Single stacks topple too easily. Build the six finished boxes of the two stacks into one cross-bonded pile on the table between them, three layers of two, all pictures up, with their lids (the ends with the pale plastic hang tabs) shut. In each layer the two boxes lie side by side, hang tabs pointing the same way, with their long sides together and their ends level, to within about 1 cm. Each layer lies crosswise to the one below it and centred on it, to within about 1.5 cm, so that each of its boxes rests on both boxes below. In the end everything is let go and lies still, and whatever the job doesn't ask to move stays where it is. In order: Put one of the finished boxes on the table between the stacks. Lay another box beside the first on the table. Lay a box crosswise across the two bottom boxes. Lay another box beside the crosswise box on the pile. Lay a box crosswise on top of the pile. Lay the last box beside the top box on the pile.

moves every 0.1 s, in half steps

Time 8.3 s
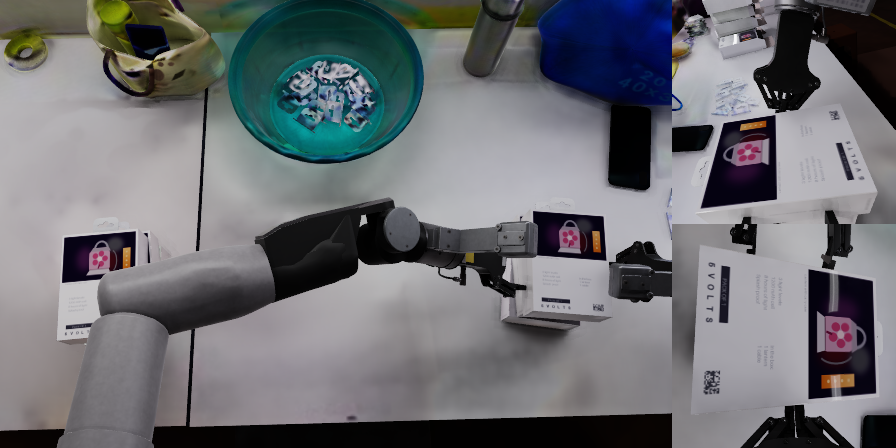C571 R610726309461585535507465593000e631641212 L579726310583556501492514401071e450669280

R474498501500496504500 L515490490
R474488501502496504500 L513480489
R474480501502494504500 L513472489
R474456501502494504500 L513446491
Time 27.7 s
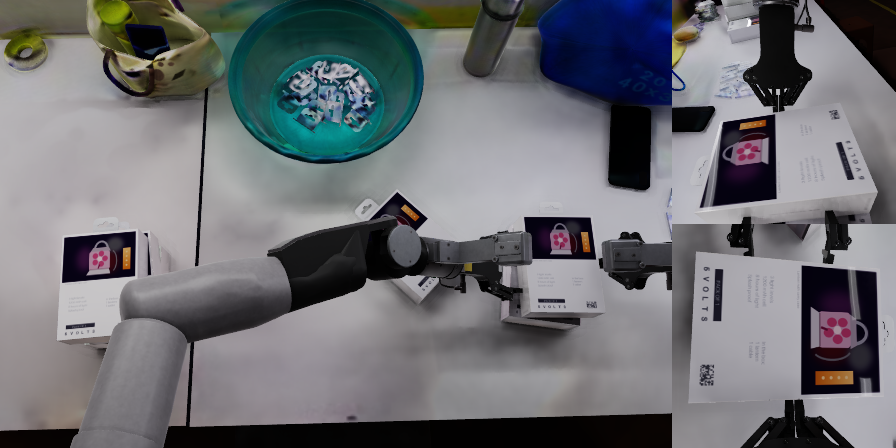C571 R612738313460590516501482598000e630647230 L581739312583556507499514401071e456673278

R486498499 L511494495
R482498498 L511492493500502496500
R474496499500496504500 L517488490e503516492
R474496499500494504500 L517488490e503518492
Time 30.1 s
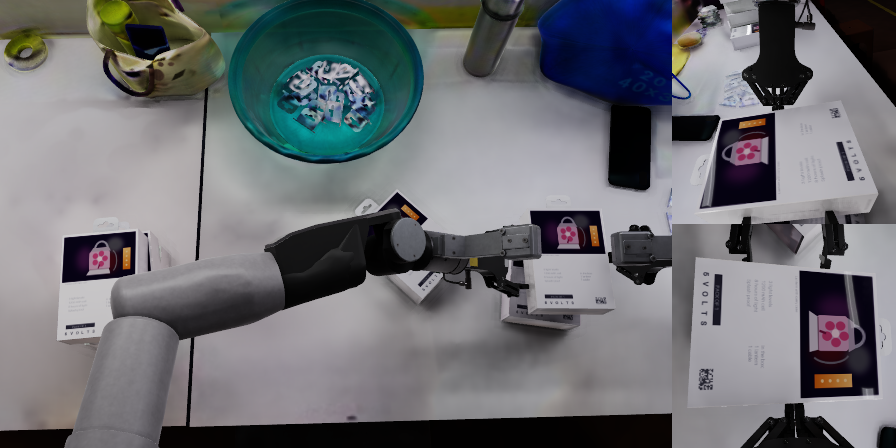C571 R612729313460590516501483599000e631646226 L581731312583556507499514401071e452671279

R440470494500492504500 L484454484501498494500
R420454494502488504500 L464438482501496494500
R413448487502488502500 L454428477501496492500
R409444486502486502500 L448424478503496492500
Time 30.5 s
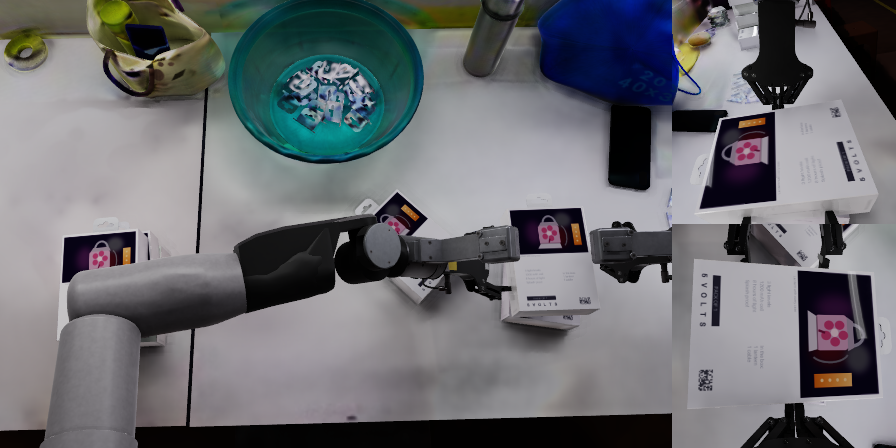C571 R603723312461591515499483599000e631646224 L572725310582556510503513401071e442669279

R409444486502486504500 L448426478503496492500
R425462490502486504500 L466440482501496492500
R443478490502488504500 L481458486501496492500
R449488489500488502500 L487466487503496492500
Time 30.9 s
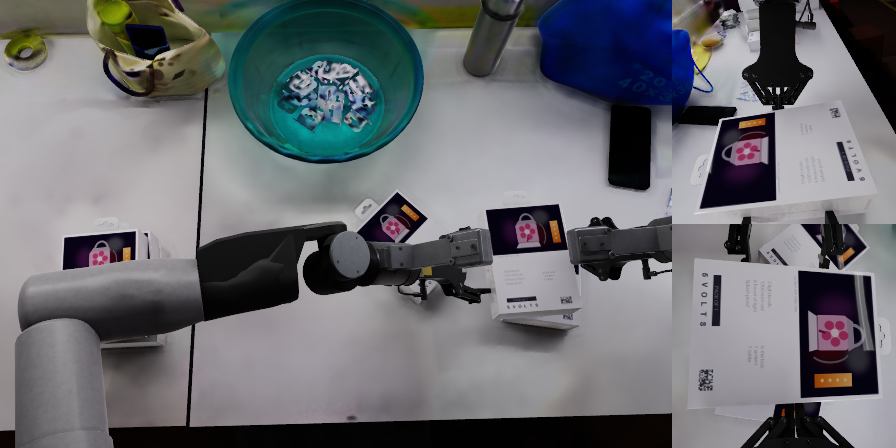C571 R592715311460591514494482598000e631646224 L561718307582555514508514401071e429667277

R447488490500488502500 L485468486503496492500
R447488488500488502500 L485470486501496494500
R453488489500488504500 L489472489501498494500
R453496491500486504500 L491476489503496492500
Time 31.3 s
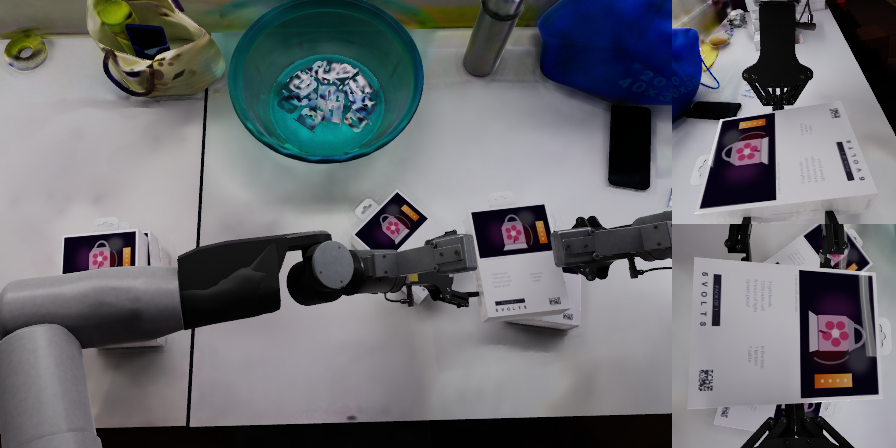C571 R586714311460591512489482598000e631645225 L556717306582555518512514402071e424667275

R451502491498486504500 L487484489503494492500
R447506488498486502500 L485488486501494492500
R447508486498486502500 L485490486501492492500
R447508484498484502500 L486490484501492492500
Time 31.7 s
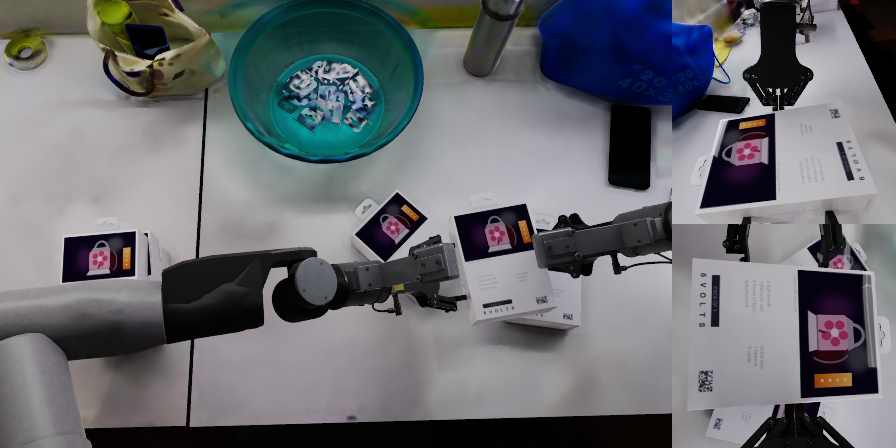C571 R581715311460591511484482597000e630645228 L550718304581553523518514403071e419668272

R452510483498484502500 L488490485501494494500
R452510483498484502500 L487490487503494494500
R450510483498484504500 L487490487503494494500
R448510482498484504500 L485492486503492492500
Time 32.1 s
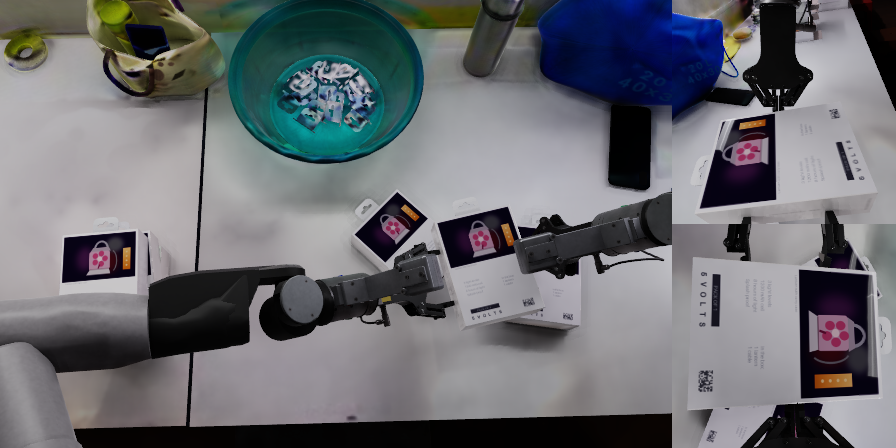C571 R575717311460591508478481596000e629644232 L546719302580553528524514404071e414670269

R449510485496484502500 L485490488503492492500
R448510482496484502500e491482529 L483492488501492494500
R452510483498484504500e491482525 L487490491503492494500
R452506483498484504500 L487490491503492492500
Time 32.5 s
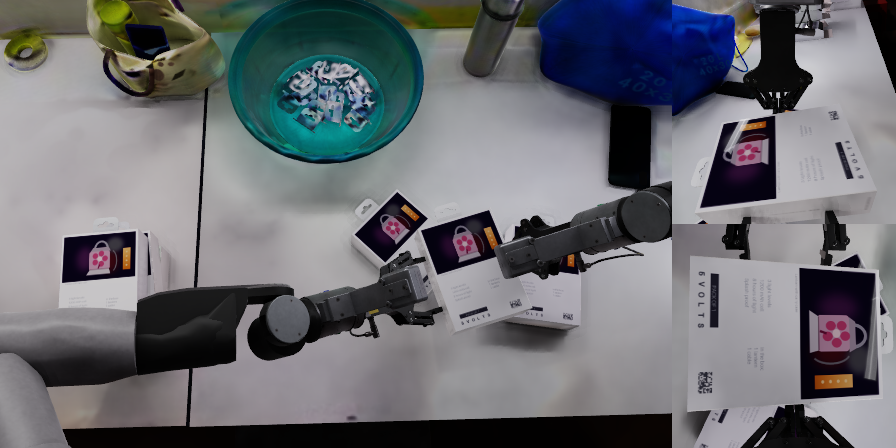C571 R571719311461592506472482594000e628641235 L541721300579552532529514405071e411671266

R450504483498484502500 L485492492503492492500
R448506480498484502500 L483494492503490494500
R448510480496484504500 L485492490503490494500
R450512479496484502500 L485490490503492492500
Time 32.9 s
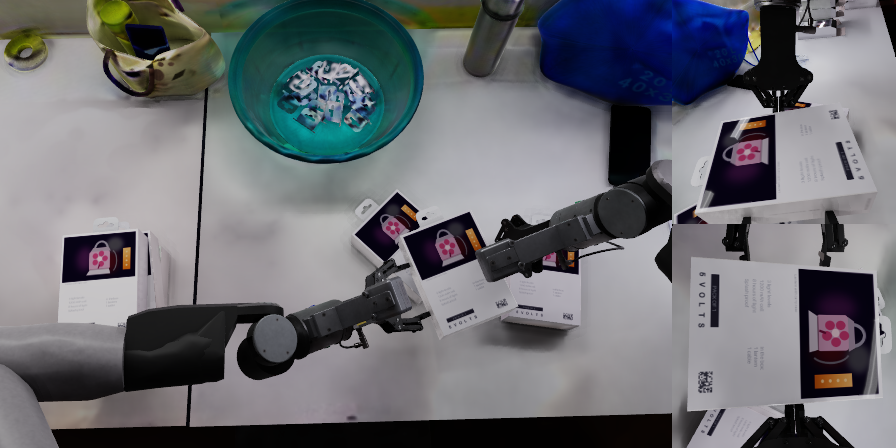C571 R564720311462592503465482592000e626640240 L536723298577551539537514408071e407673262

R454510479496484504500 L487490493503492492500
R454510479496484504500 L487490493503492494500
R452512479496484504500 L487490493505492494500
R452510479498484502500 L485490494505490494500
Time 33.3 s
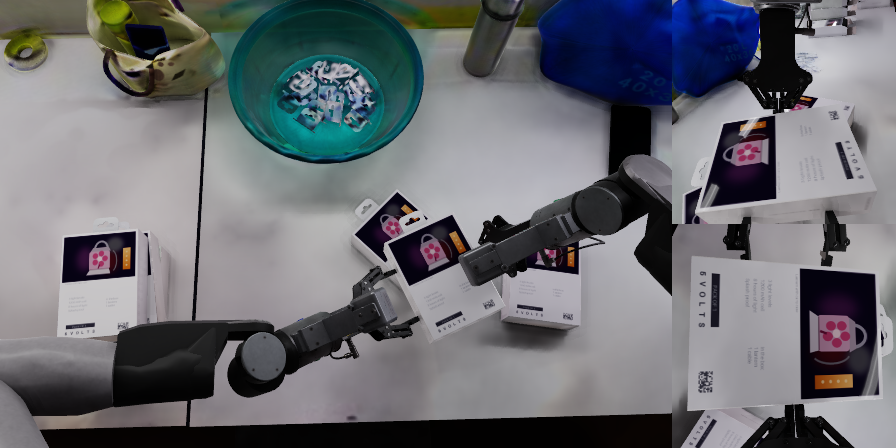C571 R559722311462593501459482589000e625639244 L532724297575550543542514410071e404675259

R452510479496484502500 L485490494503490492500
R450512477496484502500e483484530 L485492494503492492500
R454510477496486504500e483484526 L486490497505492494500
R454506477496486504500 L486488497505492494500
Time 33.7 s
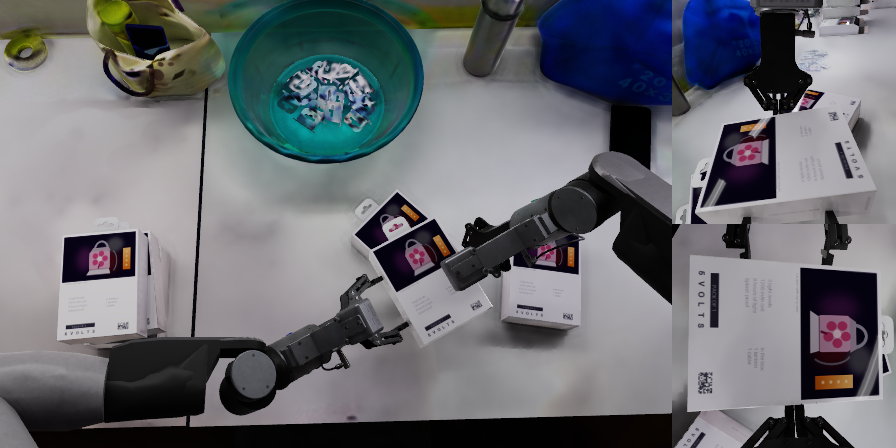C571 R554724311463593499453482587000e622636249 L527726295573549548548514413071e401676255

R452506479496484504500 L486490497505490494500
R450508477496484504500 L484492496505490494500
R452510475496486504500 L484492496505492494500
R452510475496486504500 L482490496505492494500
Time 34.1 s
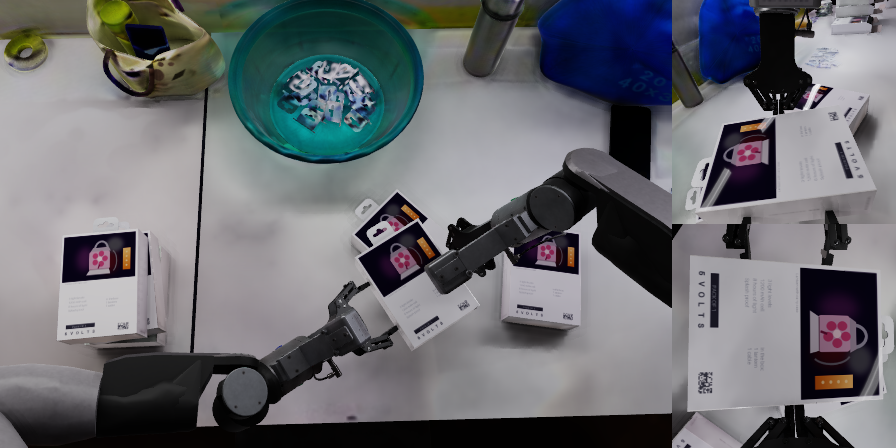C571 R548725311464593497448482583000e619635254 L523728293570548553553514417071e399677252

R454510475496486504500 L486490499505492494500
R454510475496486504500 L486490499505492494500
R454510475496486504500 L484490498505492494500
R453510473496484504500 L484490498505490494500
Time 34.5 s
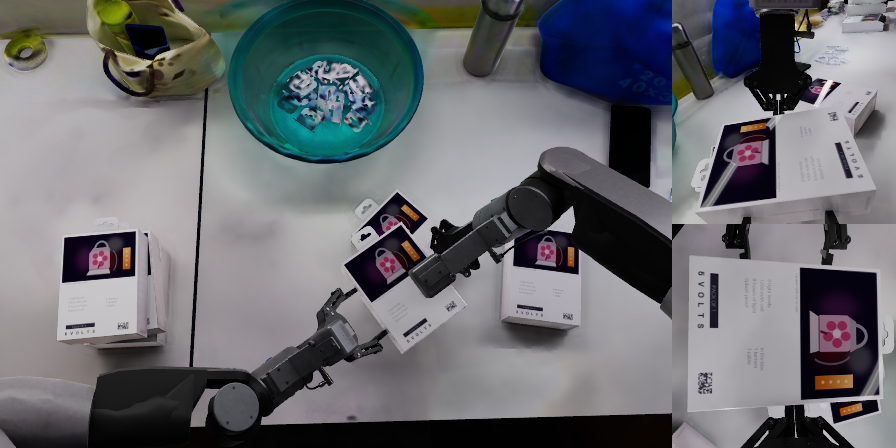C571 R542727310465593495443482580000e615635258 L518729291567547558559514420071e397678248

R453510473496484502500 L484490498505490494500
R453512473496486502500 L482490498505492494500
R457510473496486504500 L486488501505494494500
R459510473496488504500 L486488501505494494500
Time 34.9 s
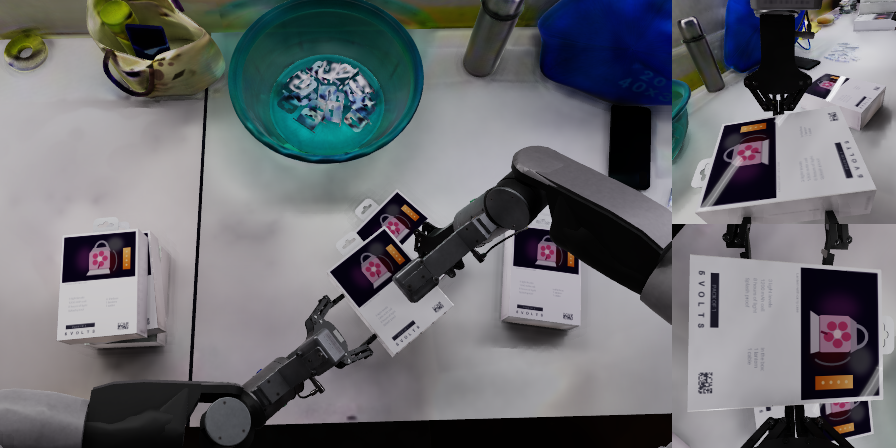C571 R537728310466594494438482576000e612635263 L513731289564546561563514423071e395678245

R457510473496488504500 L484488502505492494500
R455512471496486504500 L482490500505492494500
R455512471496486502500 L482490500505492494500
R455512471494486501500 L482492502504492496500
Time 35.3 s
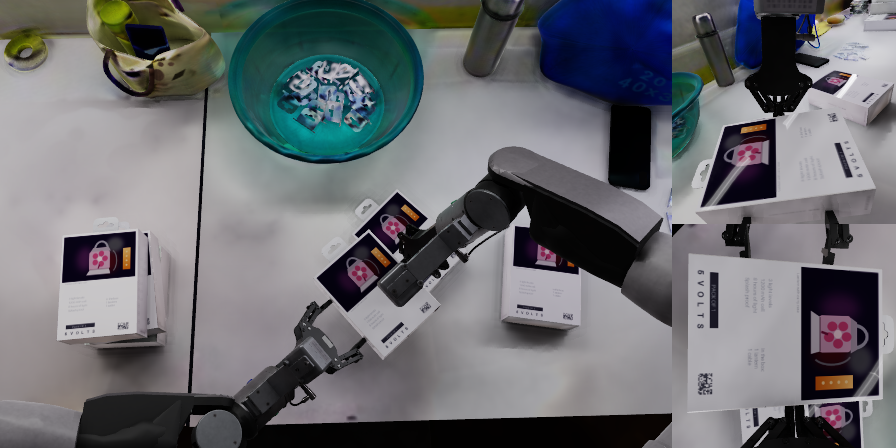C571 R532730310466594493434482573000e609635266 L510732288562545564566514426071e393678242

R457510471494488503500 L484490502506494497500
R459510470494490503500 L484490502507494495500
R455510469494490503500 L482492502504494496500
R453510469496490504500 L479492504504494496500
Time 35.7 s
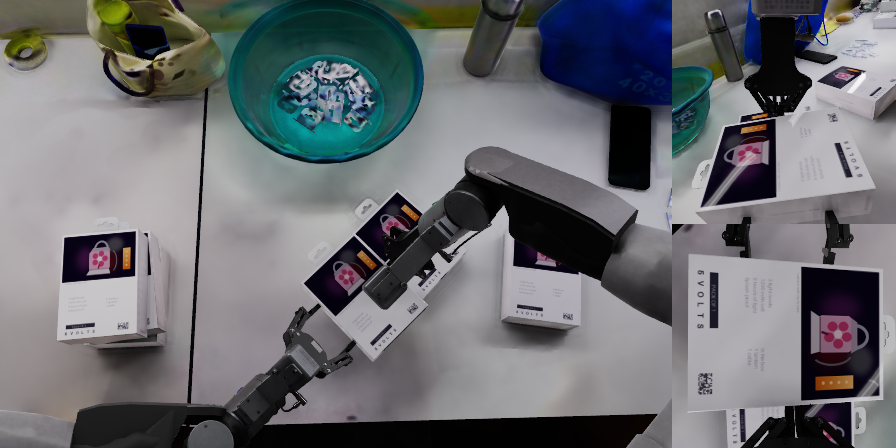C571 R526732309468594492431482570000e604635270 L505734287559544567570514430071e391678239

R455512469496490504500 L480490502504494496500
R455512467494488503500 L480492502504494496500
R459510468494488501500 L484490502505496494500
R469518469494492503500 L493498507504498496500
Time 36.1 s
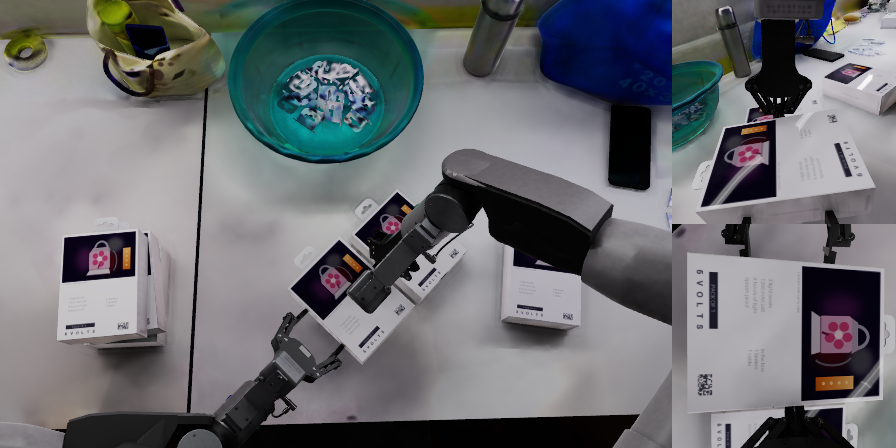C571 R520733309468594491429482568000e601636273 L500736285557544569572514432071e389677237

R479528470494494503500 L501510510506498497500
R485522470494494503500 L507502509506500497500
R485522468494494503500 L507502509
R485524470494494503500 L507502511
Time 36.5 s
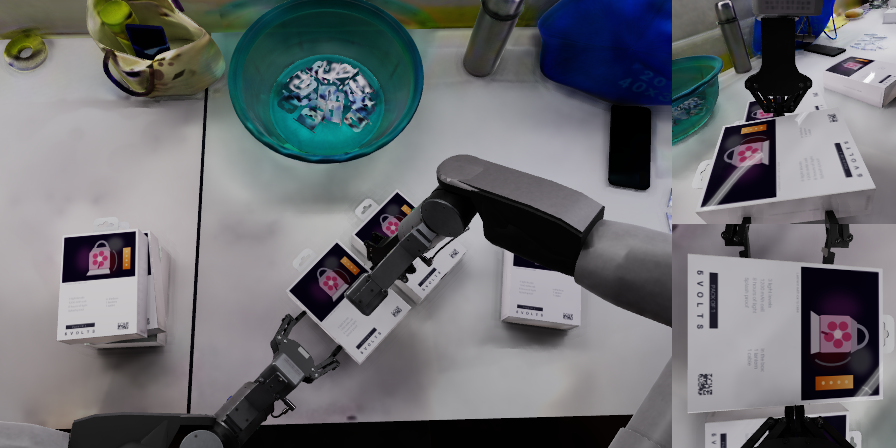C571 R520737309468594492429482568000e600638274 L500740285557544569572514432071e390678237

R485528470494494503500 L507506509
R485526470494494503500 L507504511
R485524468494494503500 L507502511
R485516468494494503500 L507496511
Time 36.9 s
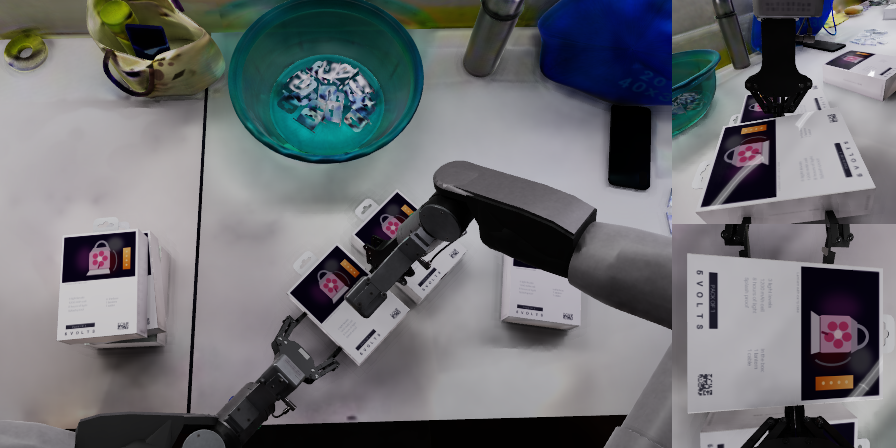C571 R520742309468594492429482568000e599640274 L500744285557544569572514432071e391680237

R485516468492494503500 L509494509
R485516470494494503500 L509494511504498496500
R485518470494494503500 L507496511504498496500
R483516468494494503500 L507494511505500494500
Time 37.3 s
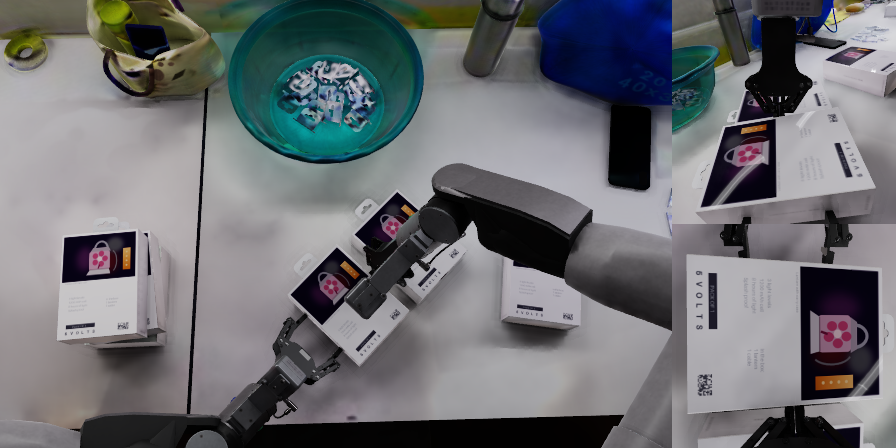C571 R520744309468594492429482568000e599641275 L500746285557544570572514432071e392681237

R483514468494494503500 L507492511504500496500
R485514468494494503500 L507492511
R485514470494494503500 L509492511504500496500
R485512470492494503500 L509490513504500496500
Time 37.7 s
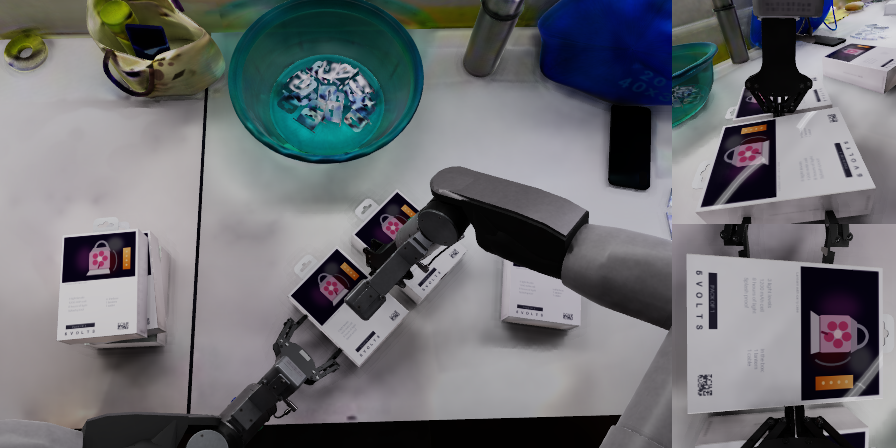C571 R520746309468594492429482568000e598642275 L500748285557544569572514432071e393682238

R483510468494492503500 L507490511504500496500
R483510468494494503500 L507490511505500494500
R483512468494494503500 L507492511504500496500
R485512468494494503500 L509492511504500496500
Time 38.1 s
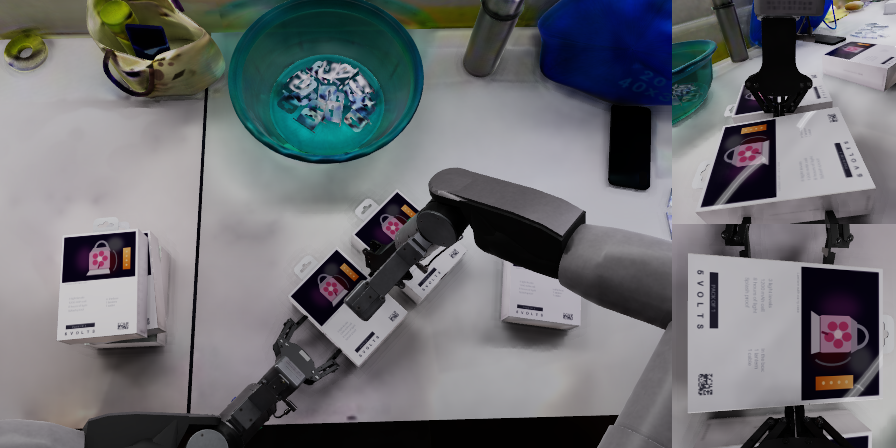C571 R520747309468594492429482568000e598643276 L500750285557544569572514432071e393682238

R485512468494494503500 L509490511506500497500
R483512468494494503500 L509490511506500497500
R483512468494494503500 L509490511504498496500
R483512470494494503500 L509490511505498494500
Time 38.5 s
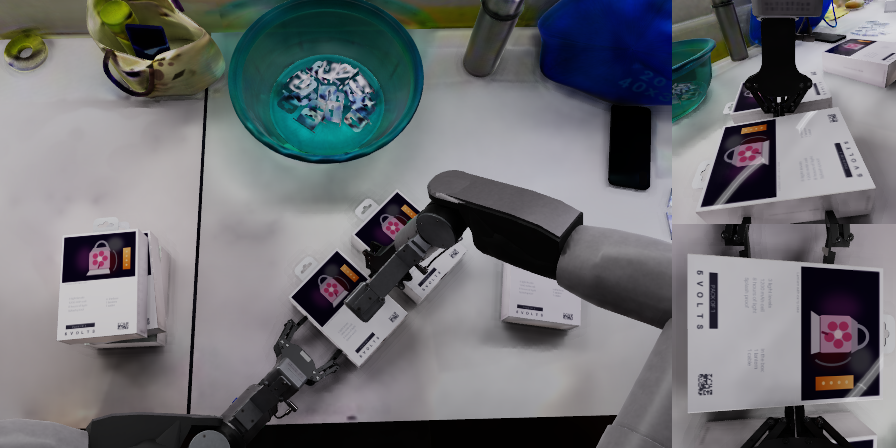C571 R520749309468594492429482568000e597643276 L500752285557544570572514432071e394683238

R483508468492494503500 L509486511505500494500
R483506468492494503500 L507486511e503496510
R483502468493494505500 L507486513
R483502468493494505500 L507484513
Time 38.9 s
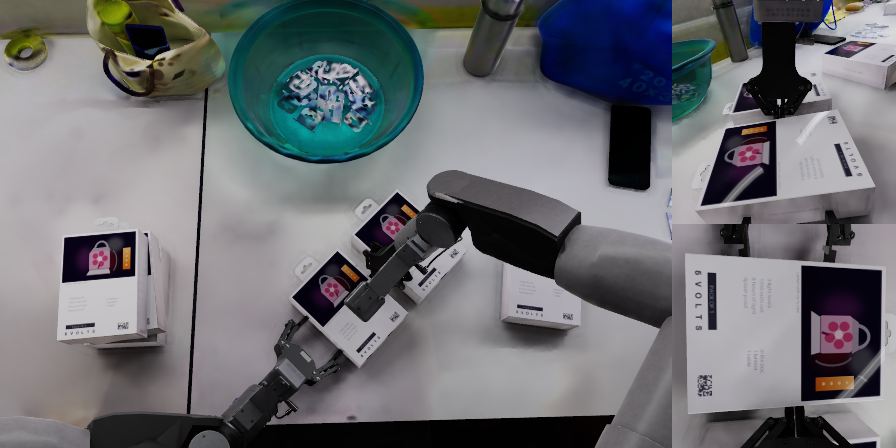C571 R520750309468594491429482568000e597644276 L500752285557543570572514432071e394683239

R481502468493494505500 L507484513
R481502468494494503500 L507484511
R481502468494494503500 L507484511
R481502468494494503500 L507484511
R488502477496496504500 L505490509
R494502485496496502500 L503494506502500498500
R501502494498498500500 L504496504
R506500505 L502498502500500500500
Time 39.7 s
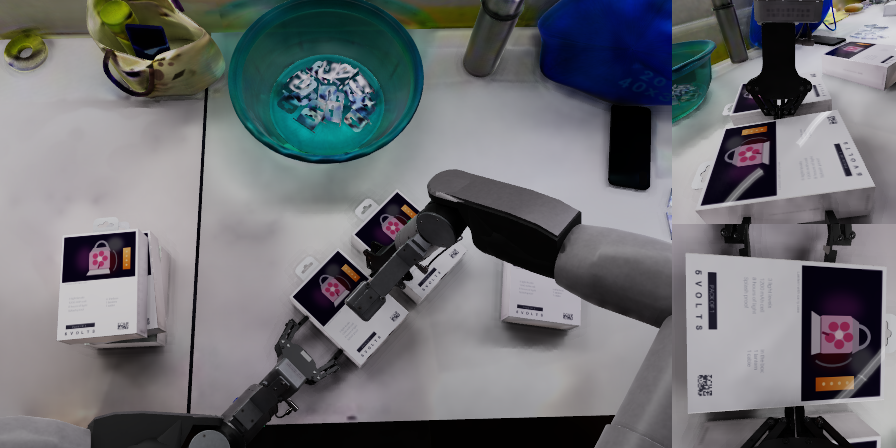C571 R521750309468594491429483568000e597644276 L500752285558543570572514432071e394683239

R504500502
R506490505
R506478503
R505474507
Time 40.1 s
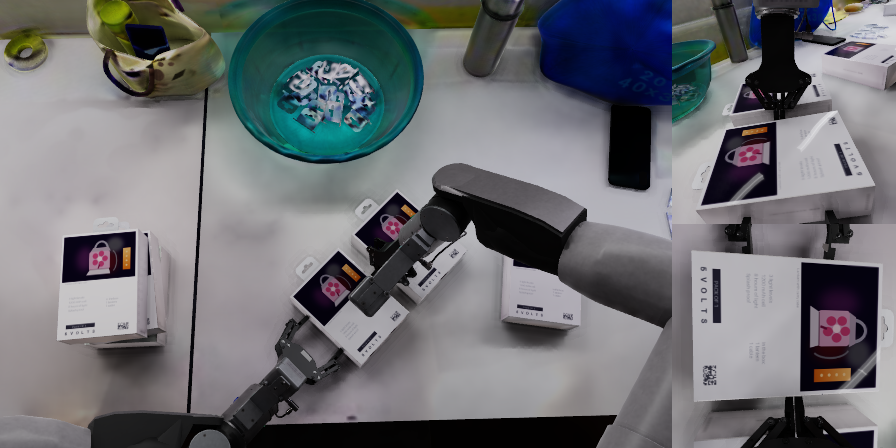C571 R522748310469594490428483568000e597643276 L500752286558543570572514432071e394683239

R503472506 L502498502
R504472504 L502500502
R503470506 L504500502
R504474504 L502500502
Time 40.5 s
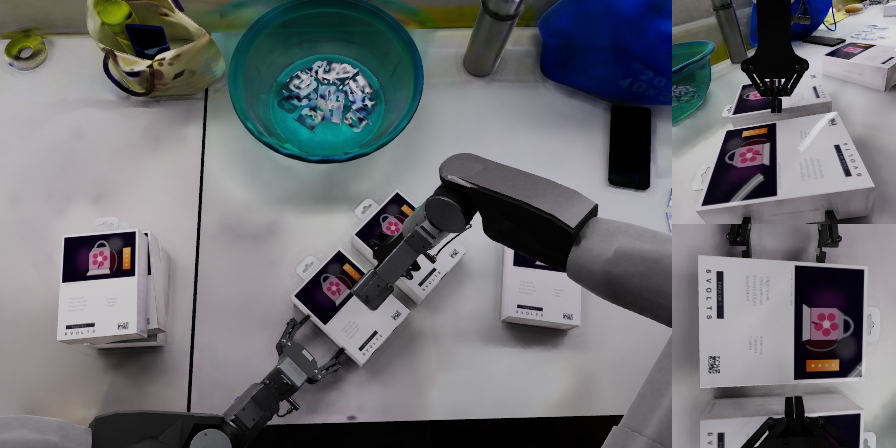C571 R523742311469594490428483568000e599640275 L501751286558543570572514432071e395683239

R504474504 L505500507
R504472504 L507500511
R503472506 L509500511
R504472504 L512502515
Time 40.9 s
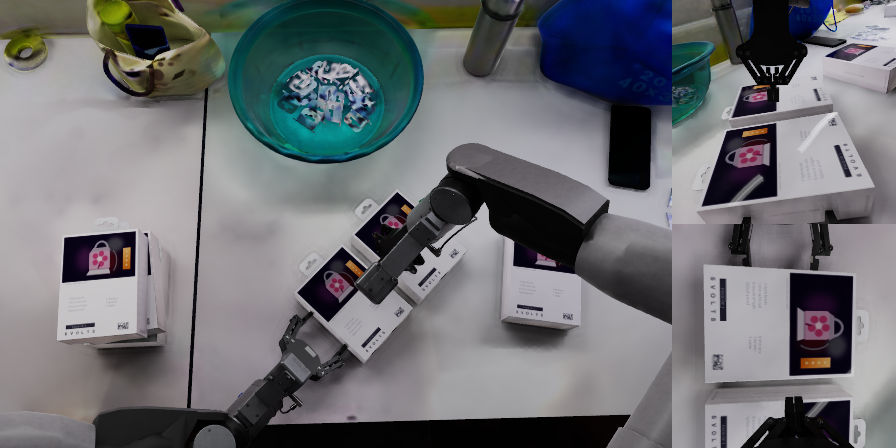C571 R524737312469594490428483568000e600638274 L502751287558543570572514432071e396684240

R504470502 L516502520
R502478502 L510500515
R500490502 L507500511
L509502509
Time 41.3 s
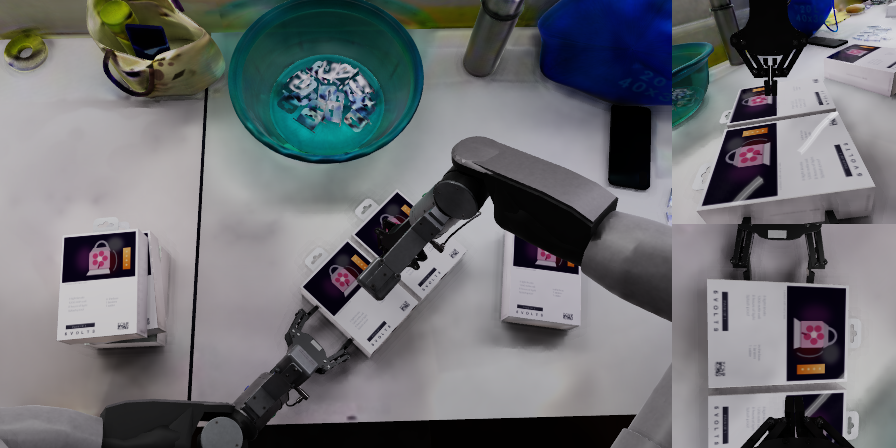C571 R524734313468594491428483568000e600637273 L504751290558543570572514432071e397685242

L511500511
L509500511
R500498500 L498494500
R504496502 L487488489
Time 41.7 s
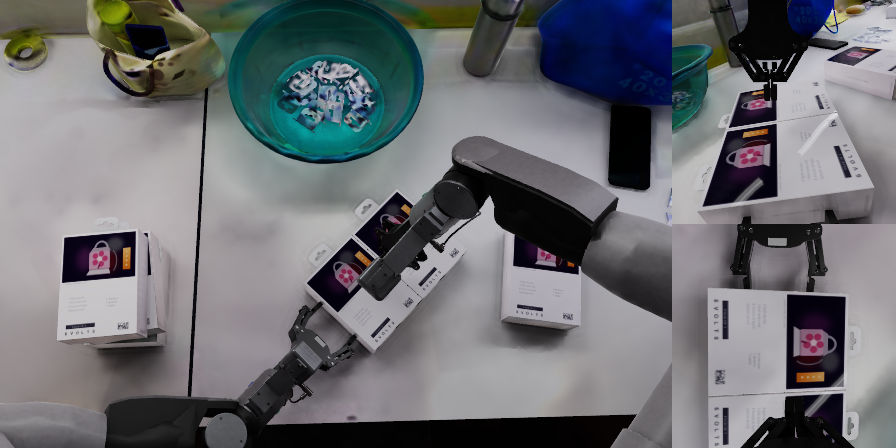C571 R524734313468594490428483568000e600637273 L506751291558543570572514432071e398685243

R504496502 L487490489
R502496502 L491488491
R500496502 L493478493
R500496502 L493474493
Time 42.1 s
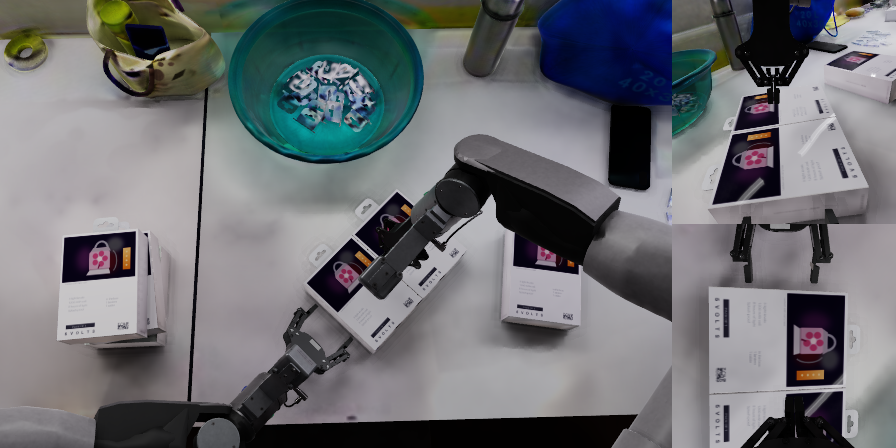C571 R525733313468594490428483568000e601637273 L504746289558542570572514432071e395683241

R500496502 L493474493
L495484493
R500496500 L496484496
L496482496
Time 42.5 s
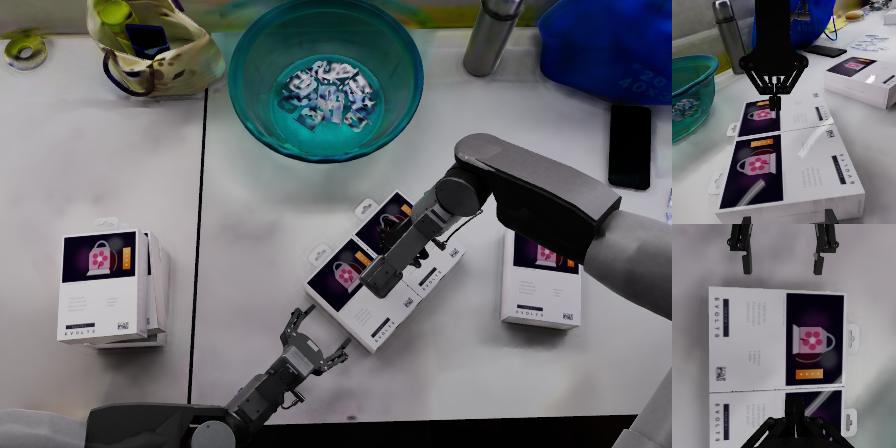C571 R525733313468594490428483568000e601636273 L503742288558543570572514432071e393681240

L496478498
R500498500 L496482500
L498482500
R500496500 L498484500
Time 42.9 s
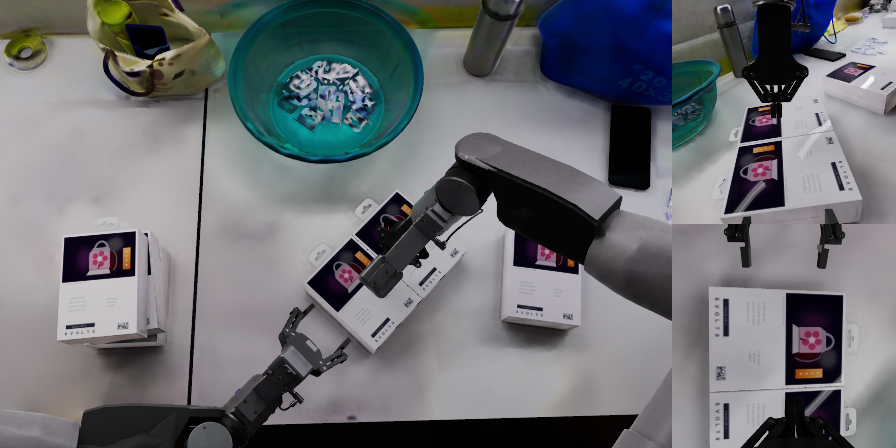C571 R525733313468594490428483568000e601636273 L503738288558543569572514432071e392679240

L498484500
L496486500
L496488502
L498494502
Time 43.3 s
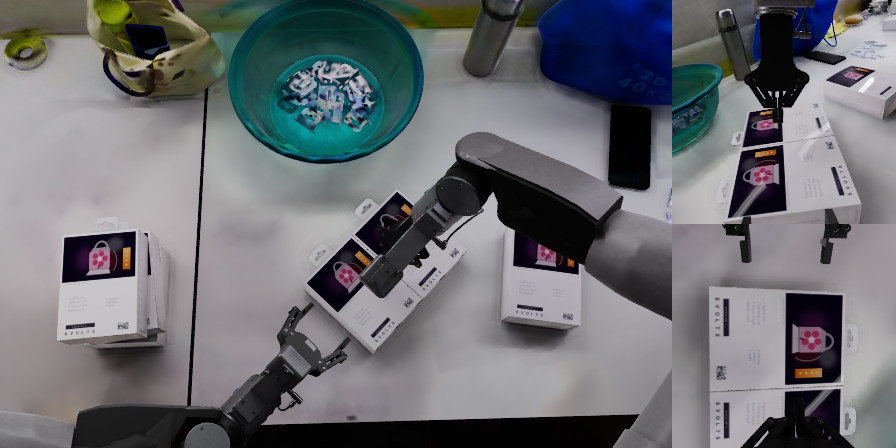C571 R525732313468594490428483568000e601636273 L503736288558543570572514432071e391678239

L498494500
L498492500
L498492502
L500492502
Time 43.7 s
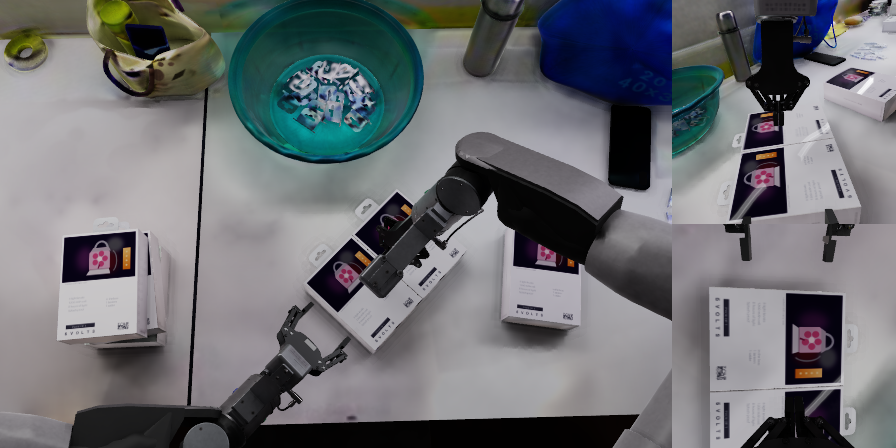C571 R525732313468594490428483568000e601636273 L503734288558543570572514432071e391677239

L498492500
L498490500
L498492502
L498492502
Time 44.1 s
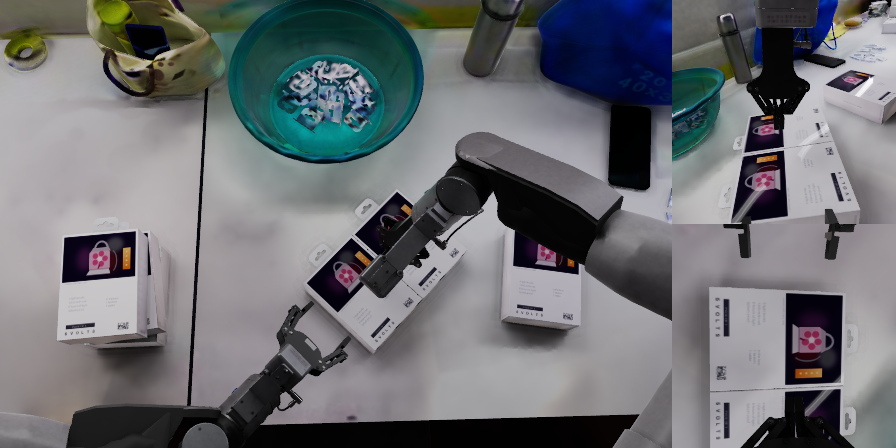C571 R525732313468594490428483568000e601636273 L503733288558543570572514432071e391676239

L498492502
L498492502
L498492502
L498494500
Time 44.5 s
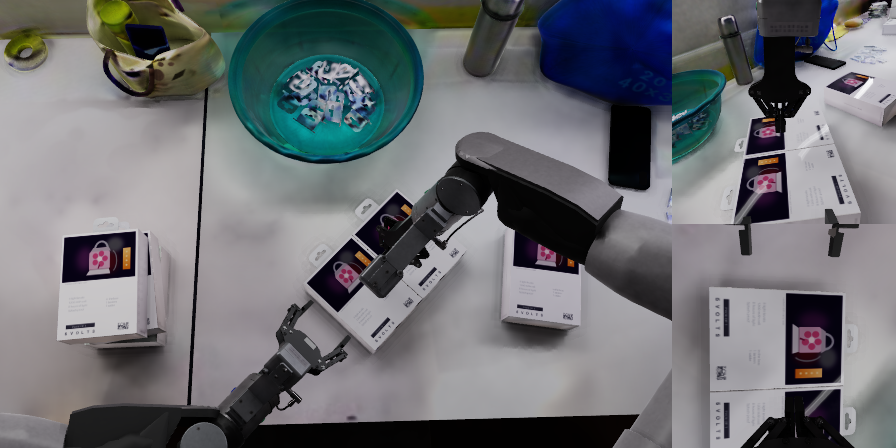C571 R525732313468594490428483568000e601636273 L503731288558543570572514432071e390676239

L500496500
hold
hold
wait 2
L491498509504500500500e496496498
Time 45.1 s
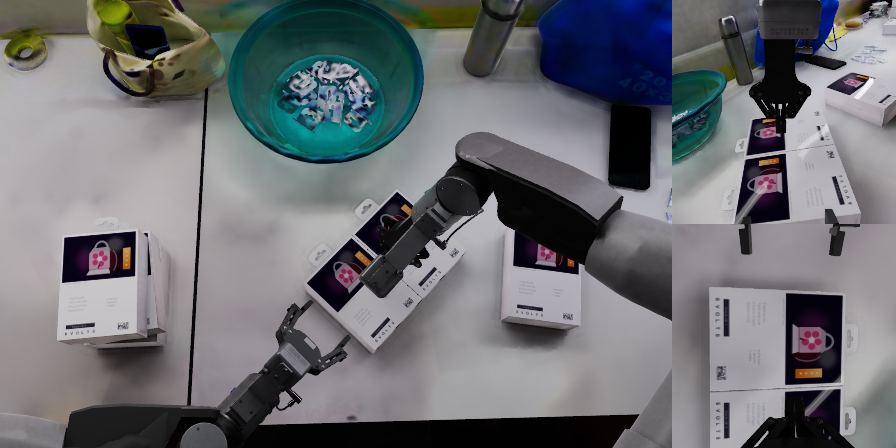C571 R525732313468594490428483568000e601636273 L503730288558542570572514432071e389675239

L470490535512498501500e485480488
L436482570521498506500e472460477
L401468596531500509500e462438460
L370450611541502514500e456424443
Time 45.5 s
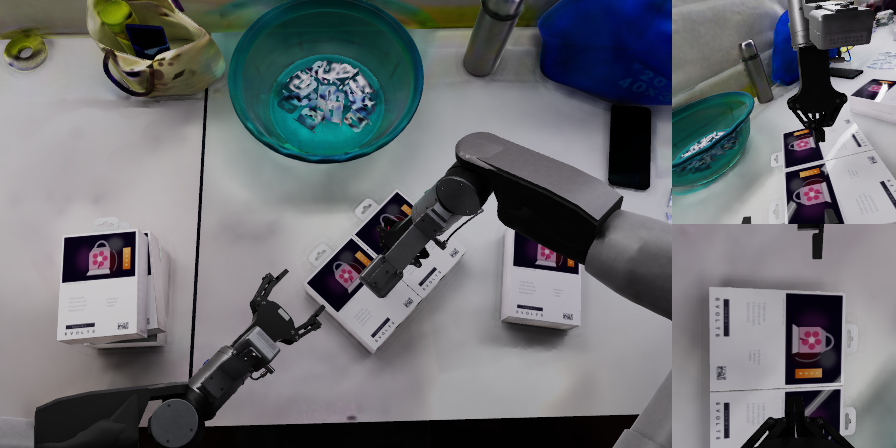C571 R525732313468594490428483568000e601636273 L490724302558531575570528434071e384666232

L342438610546504523500e458416425
L321426594547508531500e466416408
L302422570544510541500e475418391
L289426540539508550500e489426380
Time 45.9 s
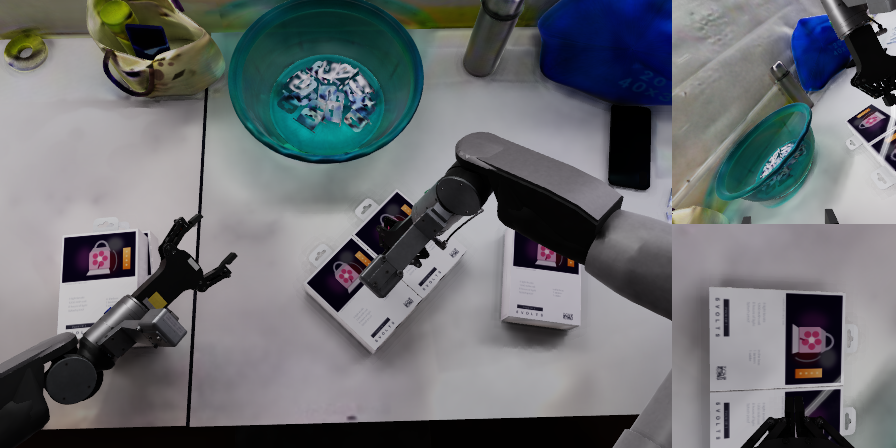C571 R525732313468594490428483568000e601636273 L456710317560521577553563442071e378651214

L284436507530508555500e501438375
L283452475520506556500e515454373
L292466454510500553500e525472378
L312480436503496549500e531482393
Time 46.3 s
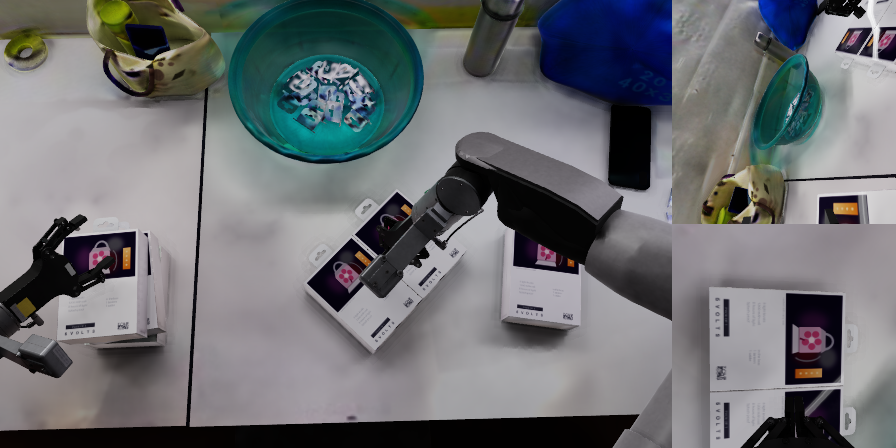C571 R525732313468594490428483568000e601636273 L416702310555534576520583448071e381642191

L340488431500494540500e532492411
L378494439497492530500e527498434
L426498460496494518500e518500462
L469498485499498508500e508502485
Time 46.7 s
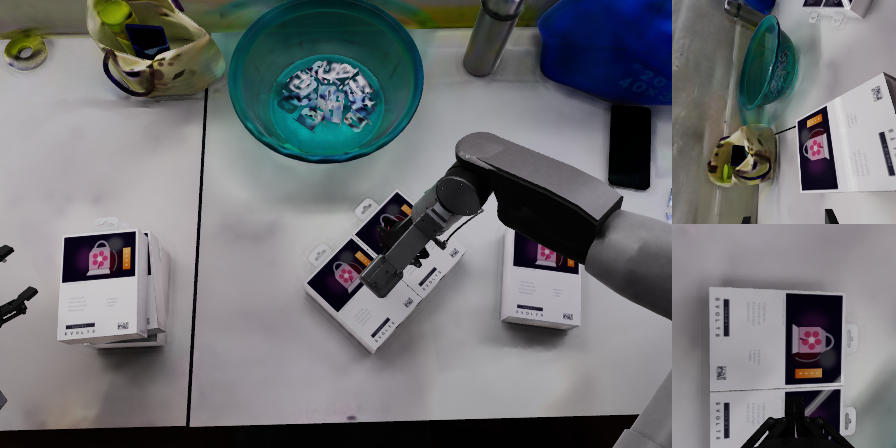C571 R525732313468594490428483568000e601636273 L396701300545545577506585447071e385641179

L492500497
hold
L496502498
L498502498
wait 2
R482496502502504502500e496502504
